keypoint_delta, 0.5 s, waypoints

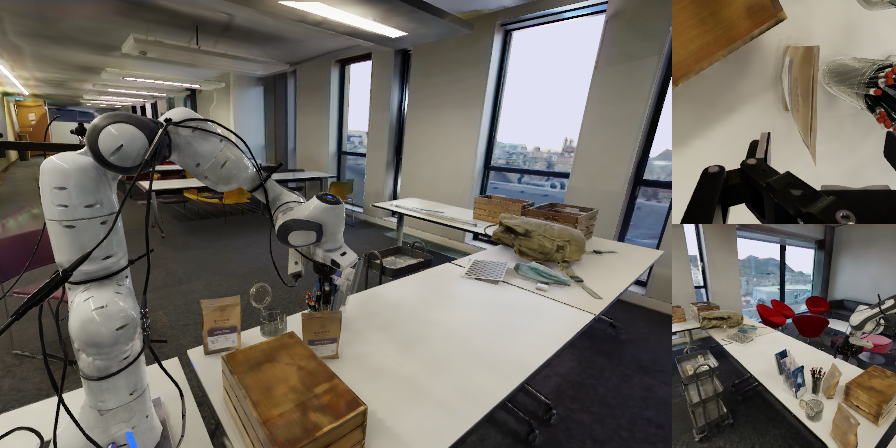R -23 472 897, -3 96 28, -11 -28 95, 87. Camera 717, 1 26 97, 100 -3 0

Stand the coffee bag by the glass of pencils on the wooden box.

R499526508494488541504512460
